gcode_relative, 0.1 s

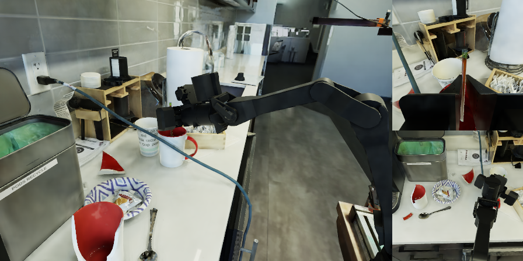R 578 -204 152, 80 -49 -34, -55 -83 -8, 4. Camera 330 442 425, 23 -88 -42, -96 -28 6

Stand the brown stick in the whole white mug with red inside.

G91 G1 X-0.1 Y0.3 Z-1.1 A-0.1 B0.2 C0.1 S0.7
